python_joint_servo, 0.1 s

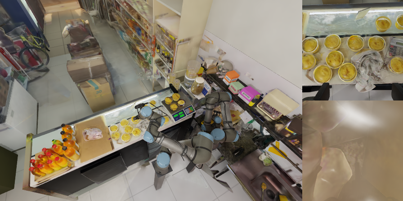R joints -114 -159 -141 73 77 14, 335 -668 -131, 52 -50 -69, -69 -72 0, 7. L joints -46 -54 -111 -85 73 40, 373 364 425, 48 1 -88, 1 -100 -1, 88. Camera -321 567 1529, 58 -26 -77, -41 -91 0
right.servo_j([-1.987, -2.776, -2.458, 1.281, 1.344, 0.247])
right.gripper.move(0.007)
left.servo_j([-0.805, -0.938, -1.930, -1.475, 1.269, 0.692])
left.gripper.move(0.088)

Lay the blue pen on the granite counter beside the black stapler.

right.servo_j([-1.968, -2.747, -2.499, 1.294, 1.330, 0.262])
right.gripper.move(0.000)
